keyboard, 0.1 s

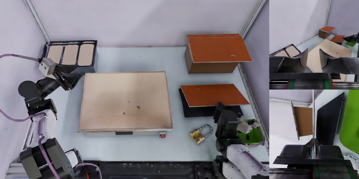R 391 840 444, 45 34 82, -2 93 -37, 5. L -236 625 495, 72 -14 68, 69 0 -73, 42. Camera 937, -1 84 54, 100 2 0

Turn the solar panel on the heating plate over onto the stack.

R> f4 x5 L> x1
